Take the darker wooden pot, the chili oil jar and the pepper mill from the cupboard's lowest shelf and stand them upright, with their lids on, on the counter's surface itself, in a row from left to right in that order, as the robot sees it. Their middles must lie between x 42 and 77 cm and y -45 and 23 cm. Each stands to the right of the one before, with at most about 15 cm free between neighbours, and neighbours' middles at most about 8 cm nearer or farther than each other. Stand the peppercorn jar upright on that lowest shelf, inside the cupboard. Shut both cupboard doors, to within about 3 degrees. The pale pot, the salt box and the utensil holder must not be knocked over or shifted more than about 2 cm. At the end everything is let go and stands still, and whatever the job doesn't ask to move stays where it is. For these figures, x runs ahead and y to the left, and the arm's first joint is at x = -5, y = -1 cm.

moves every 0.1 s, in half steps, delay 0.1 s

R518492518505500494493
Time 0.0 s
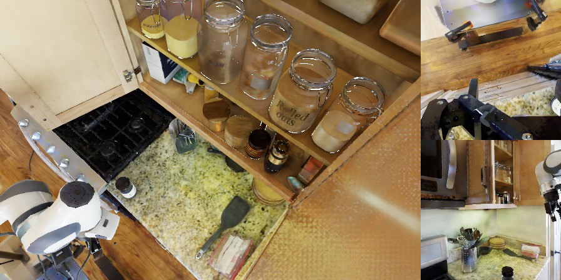C563 R405742280477596482445503583089e332667214

R533484534507500490493
R553474553512498484495
R563464565513498482500
R569460572513498482500
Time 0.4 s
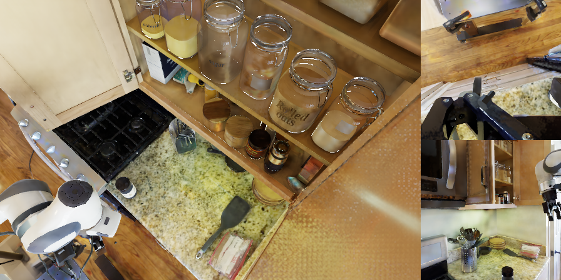C563 R410740285483598487445502583082e332667214

R572458575513498480500
R572458577513496480500
R575458578513496480500
R554468557508498485500
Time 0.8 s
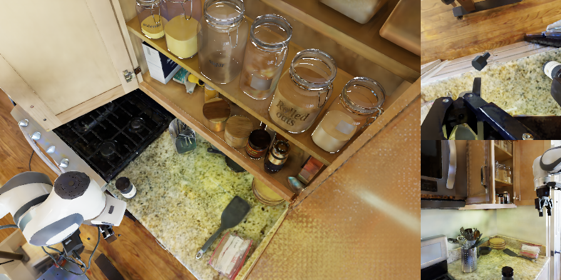C563 R420735295494600495444501583082e335666217

R556468557508498485500
R561466559510498483500
R570462567513498480500
R555468553508498483500
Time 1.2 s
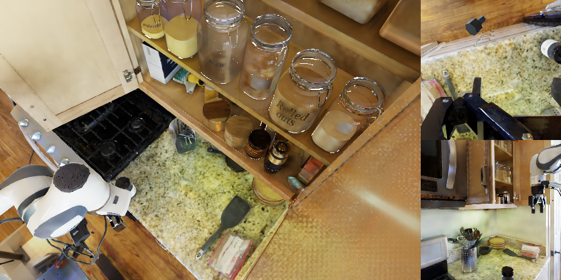C563 R427731303501600501443500582082e338665220

R556468555508498483506
R561466559510498483506
R570462569511498480505
R555470553508498483500
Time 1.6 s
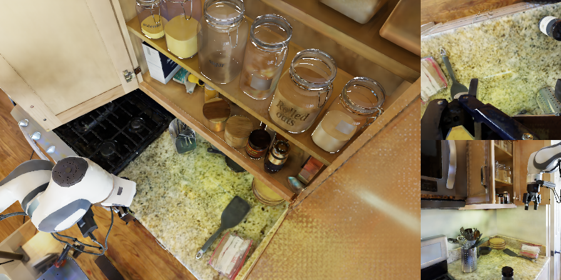C563 R435727311509599508443499582088e341664223

R557470554508498483500
R561466559510498483500
R570460567511498480500
R553468553508500483500
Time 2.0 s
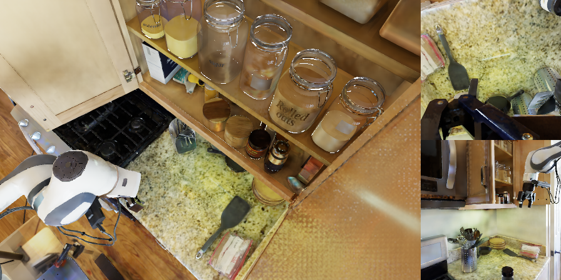C563 R443723318517597514442499581088e344664226

R556470557508500483500
R562468561510500483500
R570462569513500480500
R556470555508500485500
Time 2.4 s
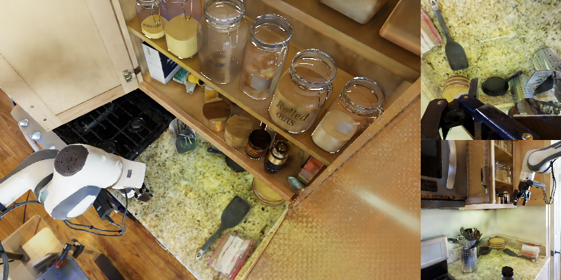C563 R450719326525595520441499581088e347663229

R556470557508500485500
R560466564510500483500
R569460572513500480500
R554470557510500485500
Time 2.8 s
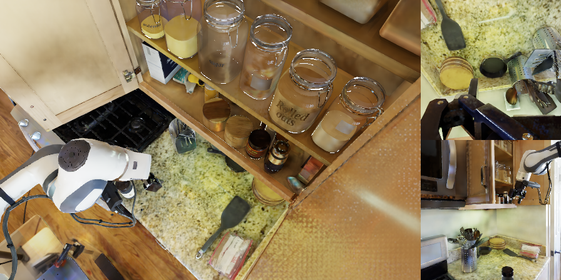C563 R458715334533591526440499580088e351663233

R557470558510502485500
R562466563510502483500
R569460572513500480500
R554470557510502485500
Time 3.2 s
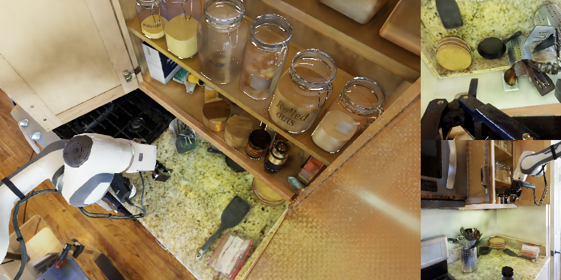C563 R466711341540586531439499579088e354664236

R557470558510502485500
R562466563511502482500
R569460574513500480500
R555470559510502485500
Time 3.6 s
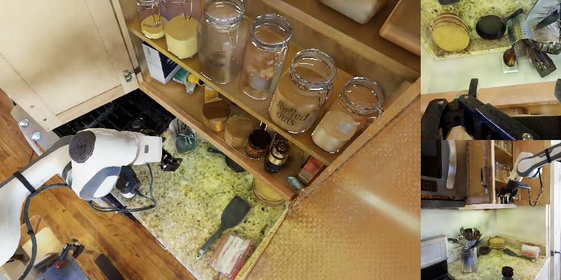C563 R473707349547581537439499579088e359665240

R557472558510502485500
R557470558510502485500
R554468557510500485500
R551470554511500486500
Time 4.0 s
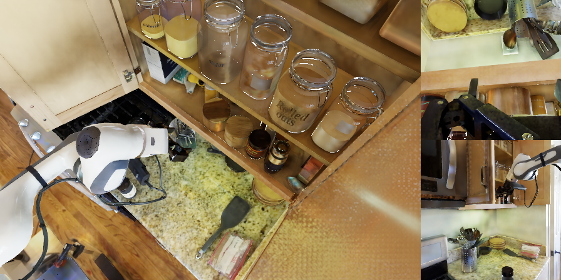C563 R480704356552575541438500579088e363666245

R542476544507502490500
R536478539506502492500
R533480534506502492500
R528480531506502492500
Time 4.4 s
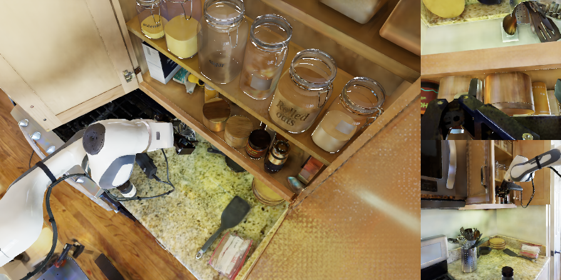C563 R485701360555571544438500578088e366667248

R525482528506502492500
R524484526505502494500
R522484525505502494500
R522484525505502494500
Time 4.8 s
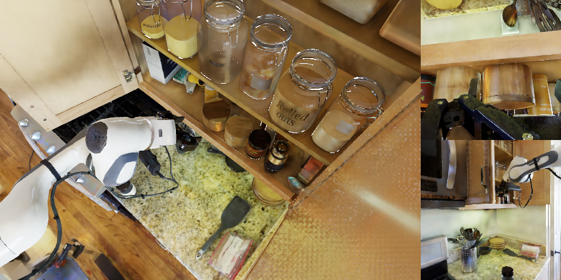C563 R487700363557569545438500578088e368668249

R521486523503502495500
R516490518
R513490515
R510492514
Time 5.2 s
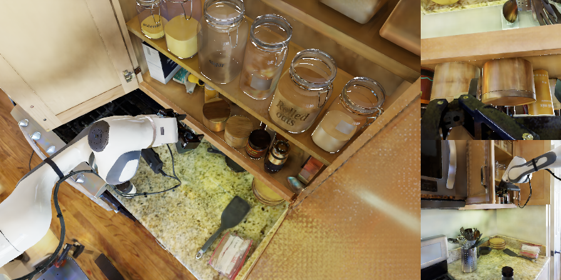C563 R488699364557568546438500578088e369669251

R510492512
R507492510
R507494508
R504496507
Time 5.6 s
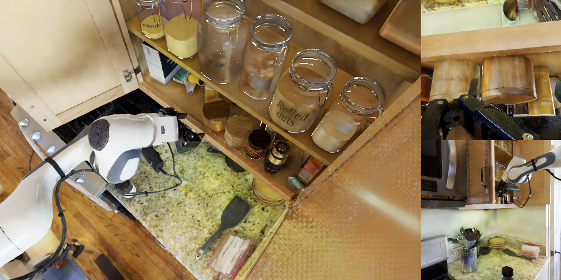C563 R489699365558567546438500579088e370669251

R503498503
hold
hold
hold
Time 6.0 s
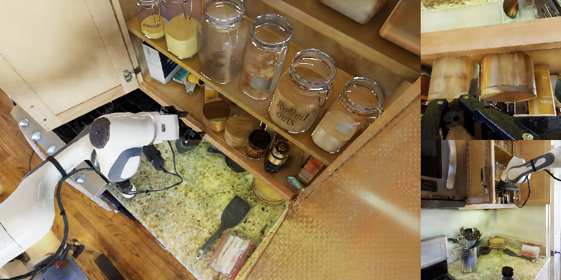C563 R490698366558567546438500579088e371669252

hold
R508512506
R517524514
R531540526
R542550536
R545550539
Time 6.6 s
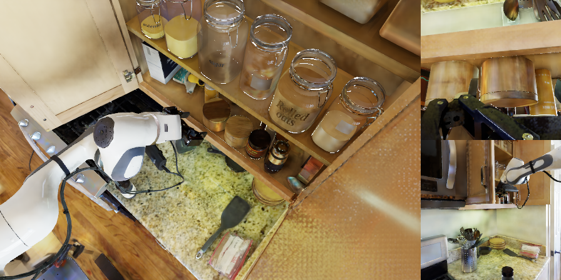C563 R492703368558568545438500579088e373671254

R544544537
R541526532
R539508528
R534496523
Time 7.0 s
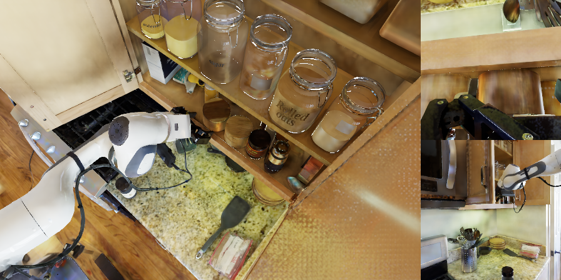C563 R497709373558568545438500579088e378674259

R530494518
R527496515
R526498511
R524500510
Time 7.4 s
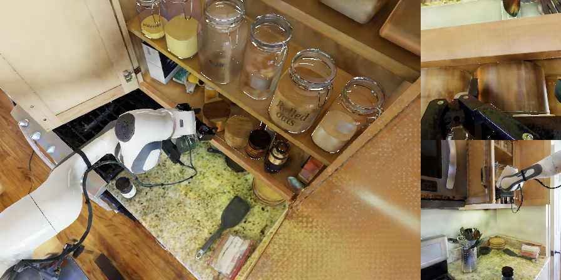C563 R500709376559566546438500579088e381677262

R521500506
R520500505
R518500503
R517502501
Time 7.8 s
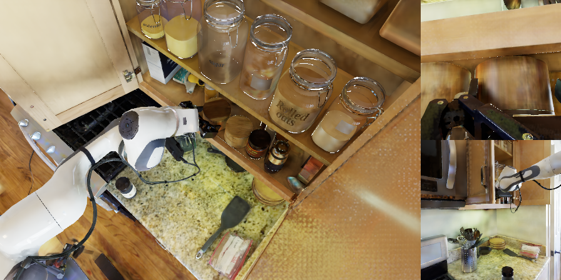C563 R502708378559566546438500579088e383679264

R515502502
R512502499
R508502498
R507502494
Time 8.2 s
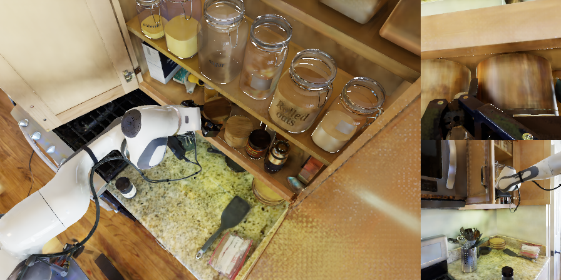C563 R504708379559566546439500579088e384680265

R505502494
R504502493499500502487
R504502493499498502487
R502502493499498502489
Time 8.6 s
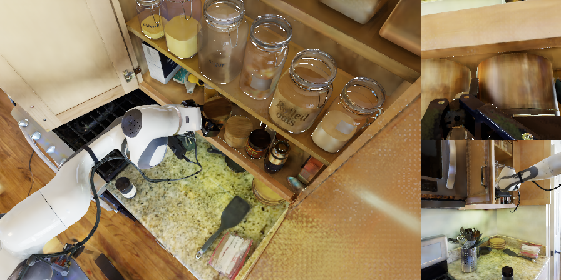C563 R504708379559566546439500579087e384680265

R503502495499498502489
R501502496498498501489
hold
hold
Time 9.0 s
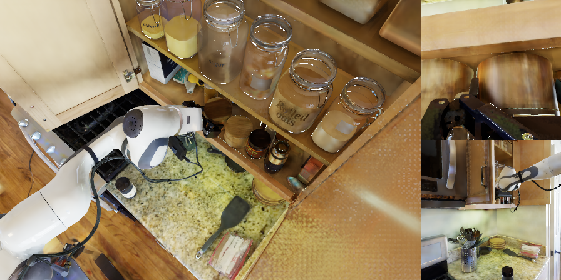C563 R504708378559567546439500579087e384680265

hold
hold
R498494501
R498486501
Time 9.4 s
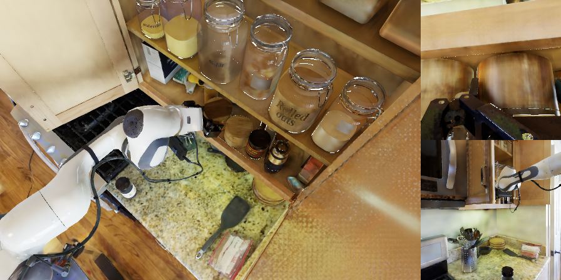C563 R504708378558567546438500579087e384680265

R498472501
R499456502
R501458504
R502462506
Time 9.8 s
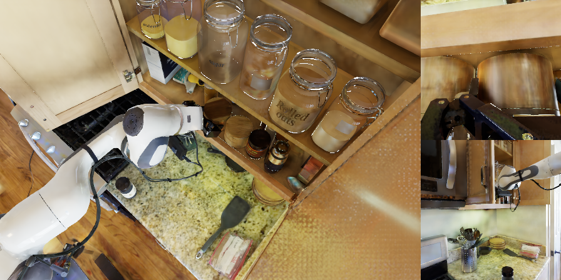C563 R504706377558568545438501579087e385680265

R500472508
R500478508
R500480508
R500478508
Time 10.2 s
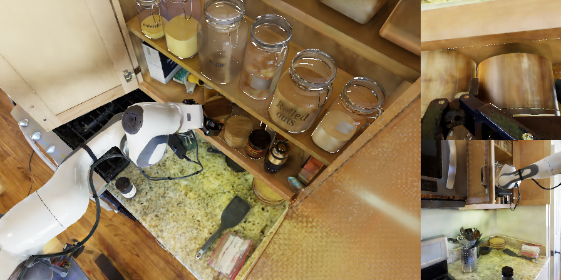C563 R504705377558568545438501579087e385680265

R500480506
R499486504
R499492504
hold
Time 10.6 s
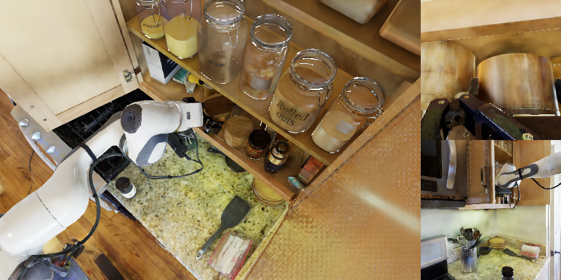C563 R504703378558567546438501578087e385680265

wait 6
R478498483
R457496467
R434496446
R414496427501498502490
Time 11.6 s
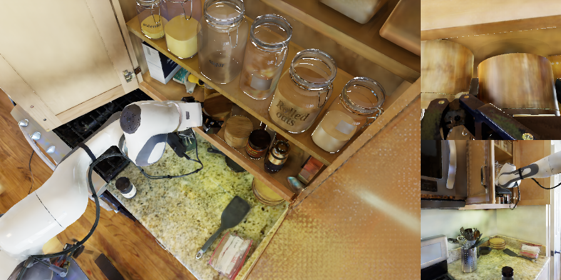C563 R503702377559566546438501578087e383678263

R399498413501496502490
R413502423
R413508415499486502490
R417512408496474501490
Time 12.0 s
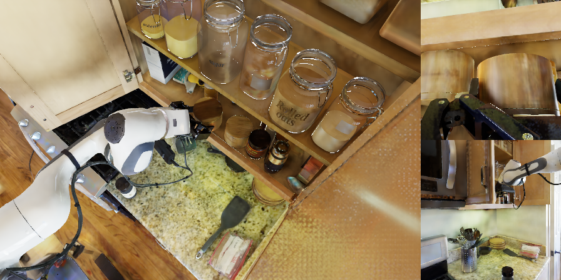C563 R493700371557566549436499577087e375672255

R425514407496472499490
R427512398495464497490
R422512396497456497490
R419514392497450497490
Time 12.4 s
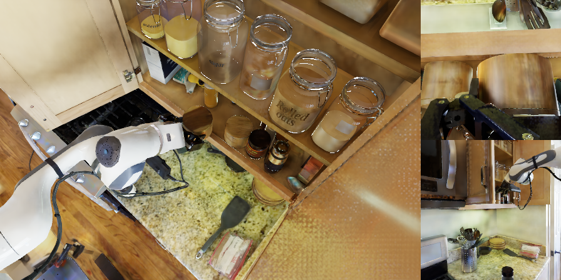C563 R486700361547566558423498564087e367667247

R417516387497448497490
R415530387495450497490
R412540392496452499490
R421544408496460499490
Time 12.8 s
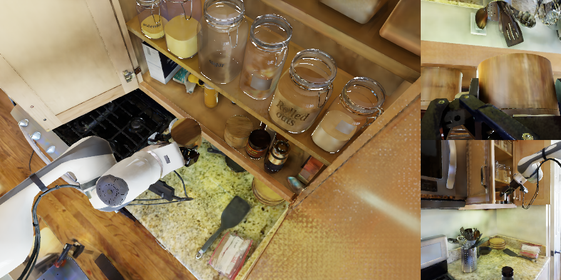C563 R478702349532566568410499543087e360665239

R421558423498468501490
R422570433498472501490
R419582436498474501490
R430566447499480502490
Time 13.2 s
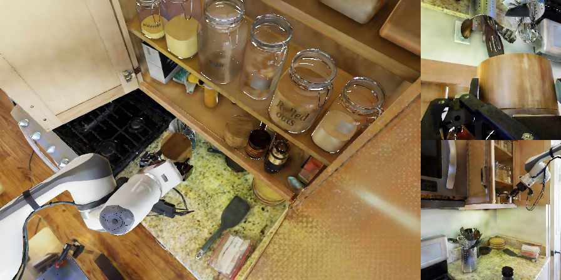C563 R471710341522567571404501529087e355664234

R431568449501484502490
R432572453501486502490
R428582452501486502490
R438568458501488502490
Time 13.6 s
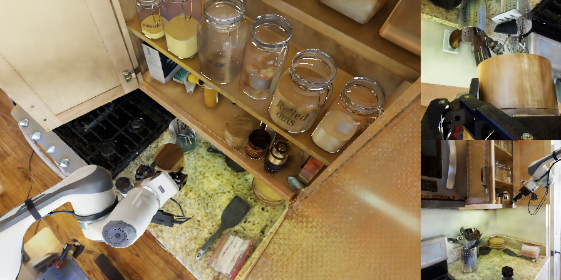C563 R465720337517567572402500522087e353663231

R438570458502490501490
R438572458502490501490
R435582454502490499490
R444566458502492499490
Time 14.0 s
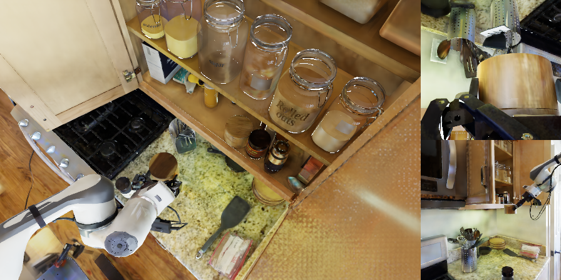C563 R460730334512568573401500516087e351663229

R442568459502492499490
R440570459504492499490
R438580458504492499490
R445564462502494499490
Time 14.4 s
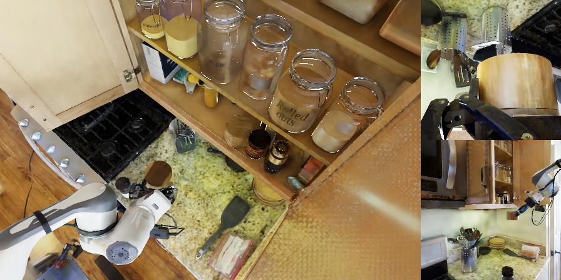C563 R455741331508567573401500512087e351663228

R445568462502494499490
R445570462502494499490
R441580461504492499490
R448566465504494499490
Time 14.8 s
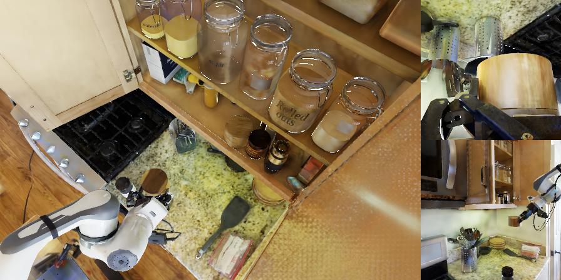C563 R450751328505567574400499508087e351663227

R451572468
R454576472502496499490
R452590472500494500490
R461576474
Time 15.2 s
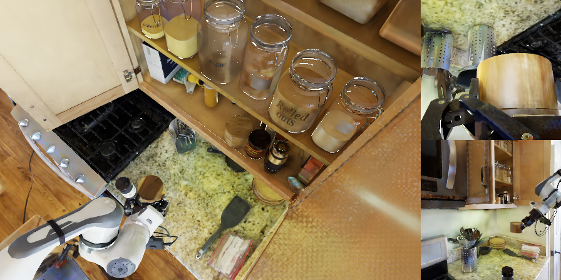C563 R445761325503566575400500505087e352663227

R466582477
R469586478500498500490
R467596480
R469582480
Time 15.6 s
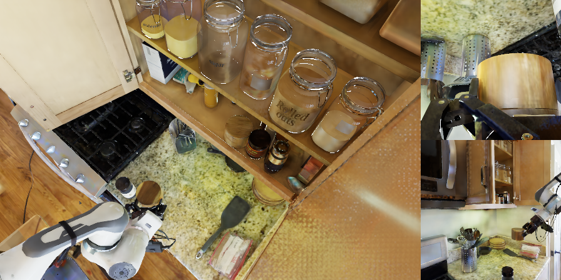C563 R442772324502566575400500503087e355664231

R472586481498498501490
R475588484
R475598484
R477580484
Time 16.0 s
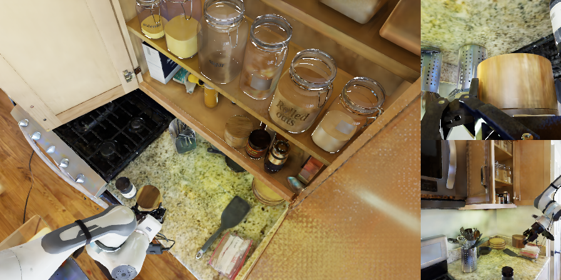C563 R440784324502566575400500502087e361664236

R477586486
R480586489
R481592493
R484574494
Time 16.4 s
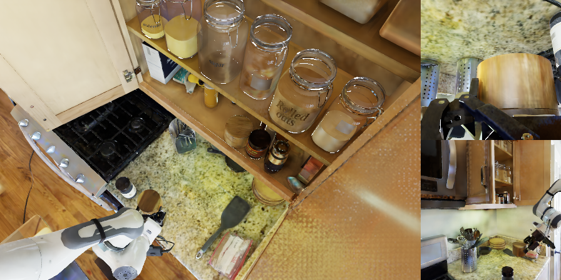C563 R438797323502567574400500503087e367667244

R486578496
R487582500
R487590500
R487574498
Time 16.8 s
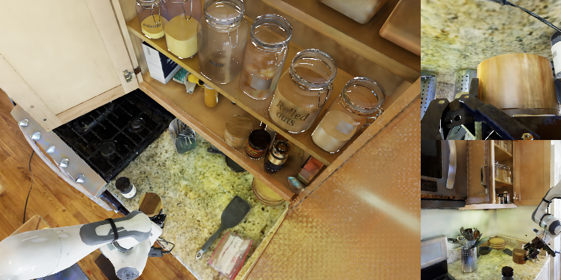C563 R438808324502567574400500503087e373670252

R489580497
R489582497
R487582498
R486574496
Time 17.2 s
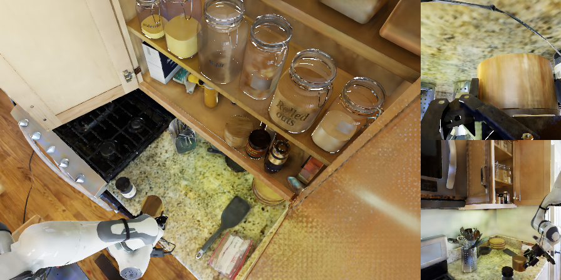C563 R437820324502567574400500503087e380676260

R488564495
R490552495
R490542495
R490534493
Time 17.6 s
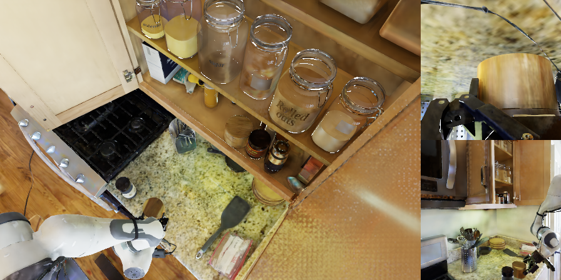C563 R437830324501567574400500502087e385681266

R487526491e502516527
R487516491e494510523
R488514489
R488512489
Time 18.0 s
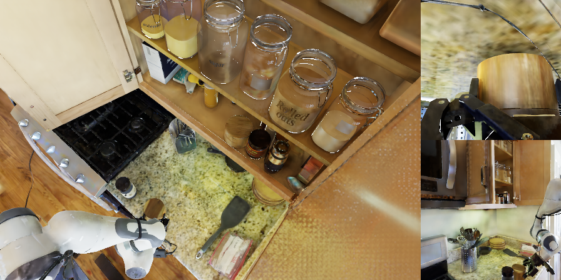C563 R437834325501567574400500502087e387684269

R490512486
R490510486
R489510484
R489506484e488504516
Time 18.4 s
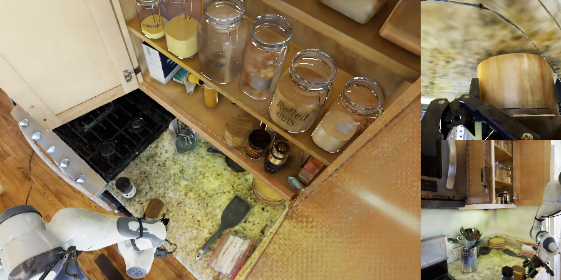C563 R437836325501567574400500502087e387686272

R489502484e485500513
R489500484
R487500483
R487500483
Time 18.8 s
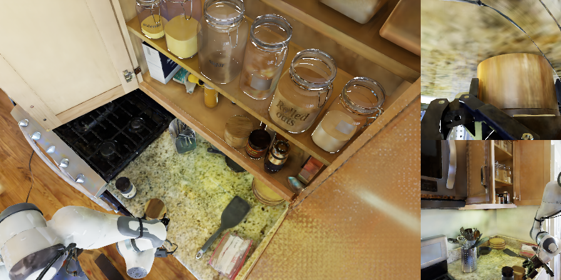C563 R437836326501566575400500501087e387686273

R487500483
R487500483
R487500485
R488500489
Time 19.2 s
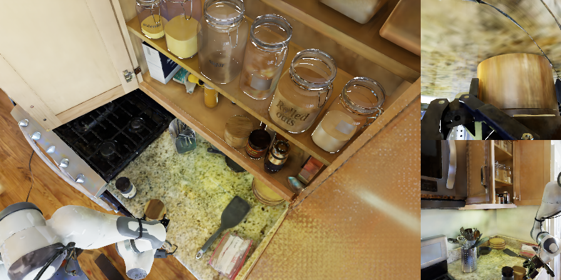C563 R437836324501566575400500502087e386686274

R490500493
R490500495
R493500496
R495500497
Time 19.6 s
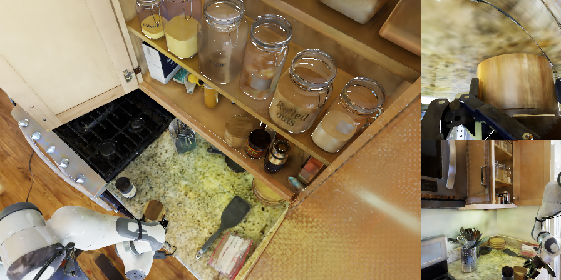C563 R436836324501566575400499502087e386686273

hold
hold
hold
hold
R498500501499498498514
